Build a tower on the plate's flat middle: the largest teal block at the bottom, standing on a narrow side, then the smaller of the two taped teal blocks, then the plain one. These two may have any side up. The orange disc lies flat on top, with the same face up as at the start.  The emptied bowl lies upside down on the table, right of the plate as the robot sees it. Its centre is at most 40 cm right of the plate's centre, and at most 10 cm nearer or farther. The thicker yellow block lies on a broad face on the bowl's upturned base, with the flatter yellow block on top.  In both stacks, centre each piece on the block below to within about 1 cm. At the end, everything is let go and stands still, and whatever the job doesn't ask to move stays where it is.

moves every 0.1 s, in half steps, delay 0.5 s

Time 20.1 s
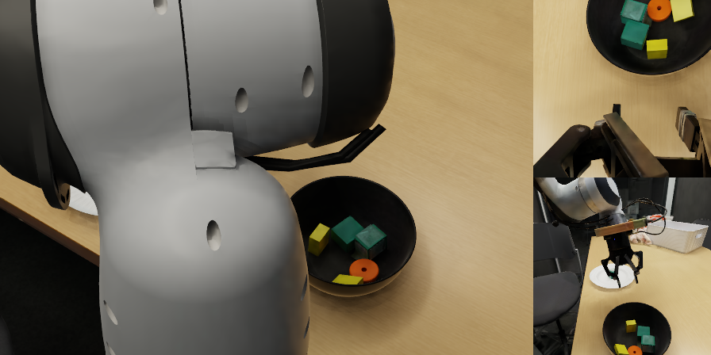C550 R499690413547587486444518419055e488565324

R571508450514512525500
R552506459512508519500
R540510467509506516500
R530514473509504513500
R525518477509502513500
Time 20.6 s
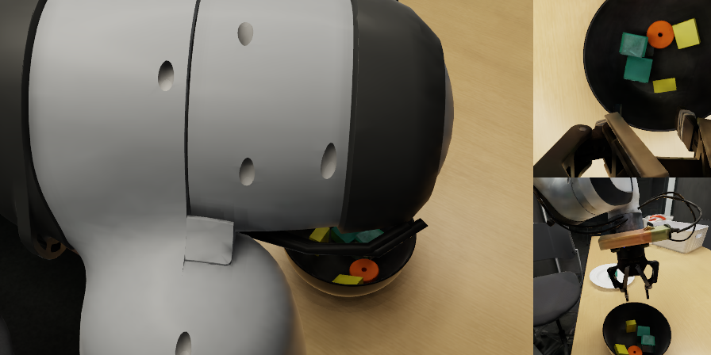C550 R515690406531595491432516428051e492562311

R524518479508502512500
R522516480505502509500
R518514481504500507500
R515512484504500507500
R514512485504500507500
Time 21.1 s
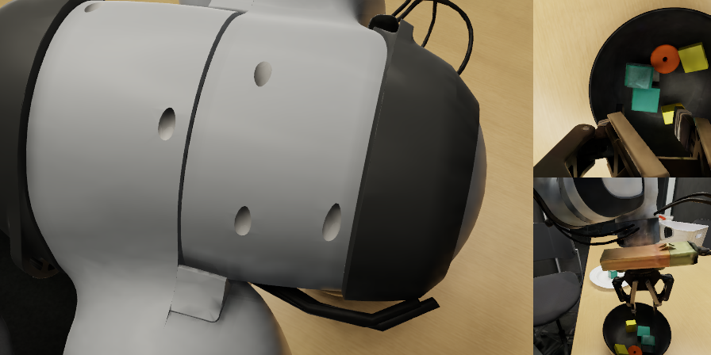C550 R526691400520598496425513435049e494561305

R516512485504500507500
R514512485504498507500
R509510489
R505508490
R502506493
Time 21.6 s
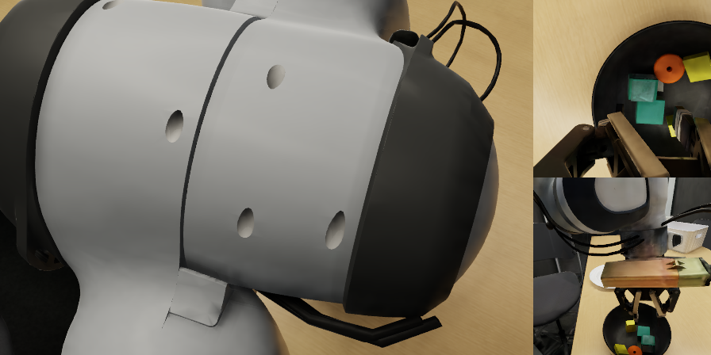C550 R529693398515599499422511439049e495561305

R500504492
R500504492
R502504493
R502502496
hold
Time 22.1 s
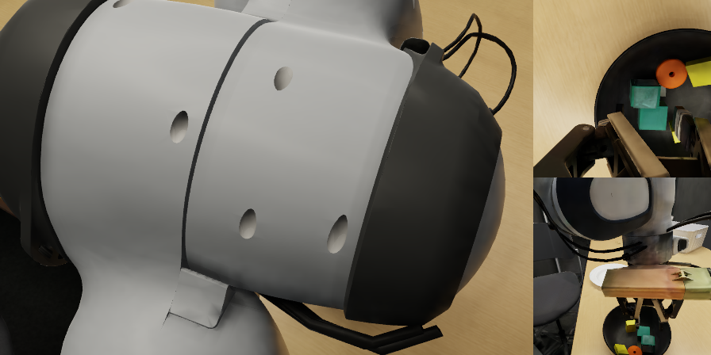C550 R531694397512599501421510440049e495561305

hold
hold
hold
R501518499501500499500
R503534500503500497500
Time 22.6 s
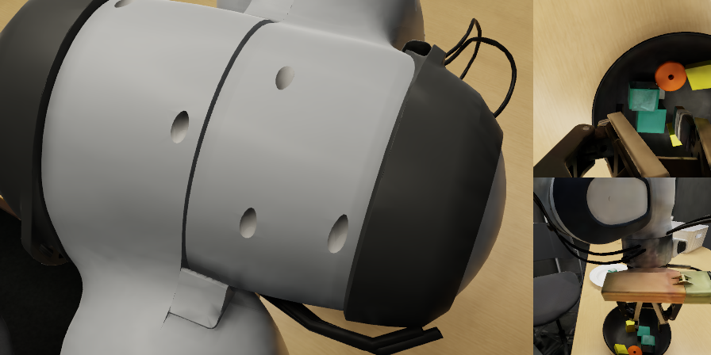C550 R531695397511599501422509438049e495561305

R504540499
R507546502
R510546505
R511542506
R512538508
R511534506
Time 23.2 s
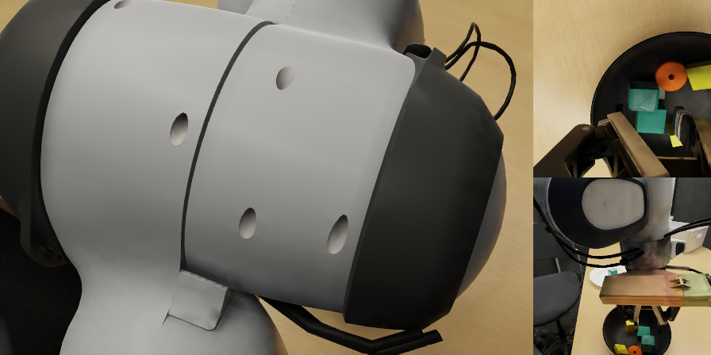C550 R531696396511599503422510438049e495561305

R512532505
R512532505
R511528503
R511526503
R510524502
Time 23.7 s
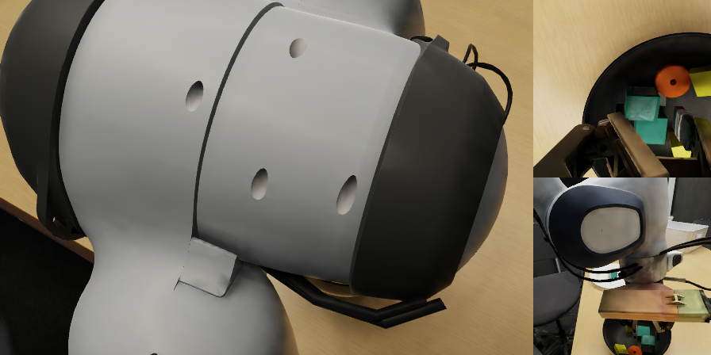C550 R531702396510599504422510439049e497561309

R510520502
R508516503
R508514503
R508512503
R507512505
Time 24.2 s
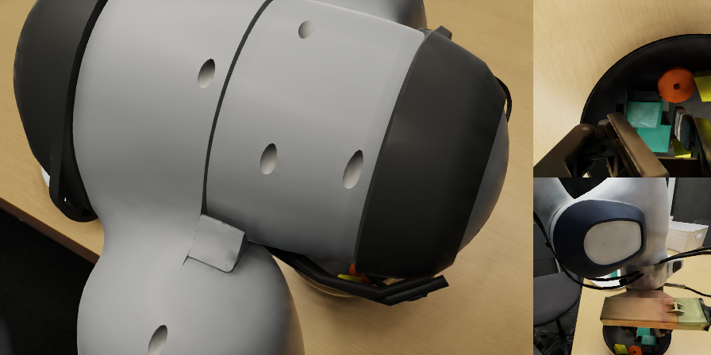C550 R532705396510599504422510439049e497562311

R505508506
R504504507
R504500507
R503498506
R501498504
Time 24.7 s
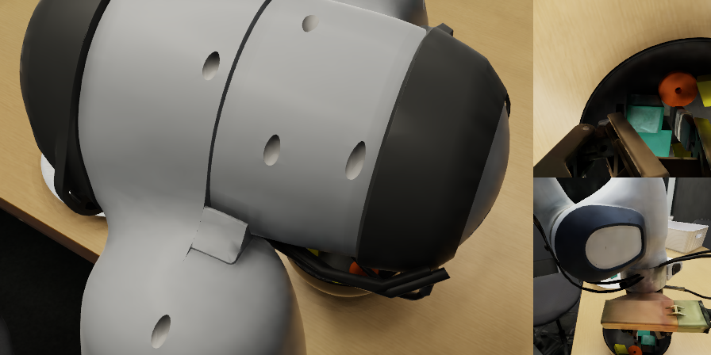C550 R532706395511599503422511438049e498562312

hold
hold
hold
hold
hold
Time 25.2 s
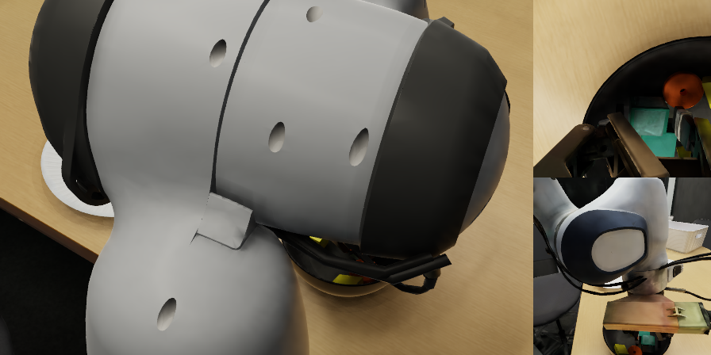C550 R533707396512599503422511438049e498563314

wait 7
R499498499500500500460
R499498499500500500460
R499498499500500500460
R499498499500500500463
R499498499500500500467
R499498499500500500467
R499498499500500500467
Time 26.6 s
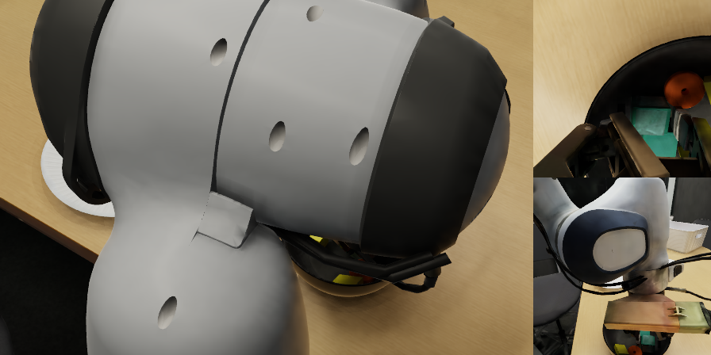C550 R533707396512599503422511438042e498563314

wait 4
R504476496
R510454493
R494426503501494501490
R477406513501486501490
R449414524501480504490
R424430535500476506490
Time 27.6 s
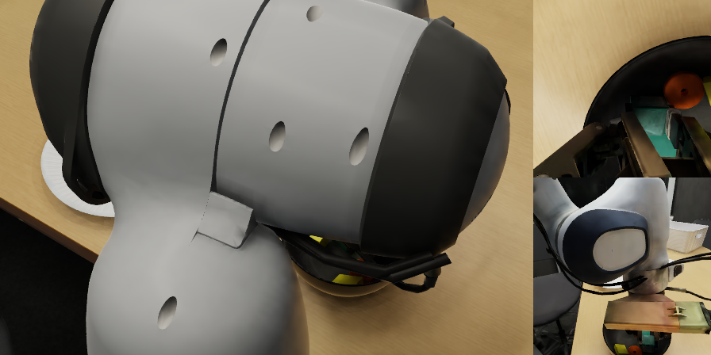C550 R533707396512599502422511438033e498563314

R411450539501474507490
R407464543500474508490
R408472544498474510490
R410476546498474510490
R409478549498472510490
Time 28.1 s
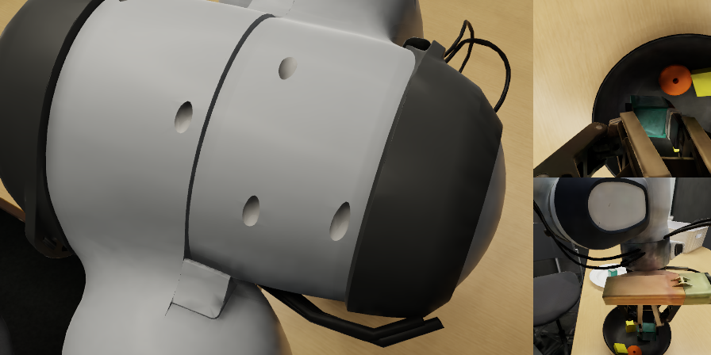C550 R530695397513599502425511435033e495561305

R408480550497472508490
R408482550497474508490
R406488554497474508490
R406494557495474510490
R406498557495474510490
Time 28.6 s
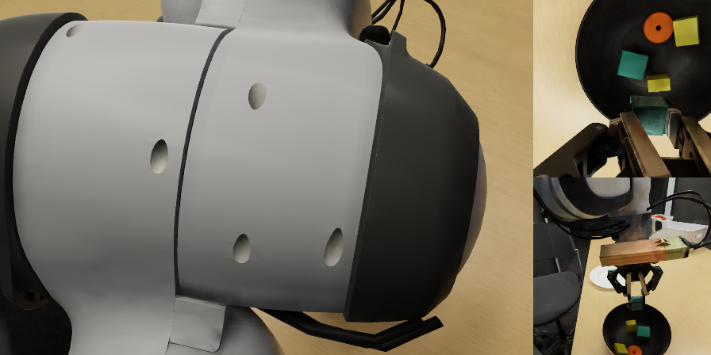C550 R514688404511599503435509424033e493560302

R406500557495474510490
R405502558495472510490
R403502560495472510490
R403504560494472511490
R400508560494474511490
